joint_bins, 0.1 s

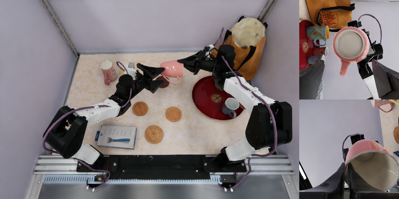R joints 8 91 65 15 -52 93, 399 -97 297, 50 86 -12, -26 1 -97, 6. L joints -34 89 46 42 10 -89, 356 -10 254, 72 -69 -2, 1 -1 100, 86. Camera -107 17 855, 49 4 -87, 1 -100 -4

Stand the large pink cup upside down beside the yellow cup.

128 128 128 128 128 128 0 127 133 134 128 127 128 255
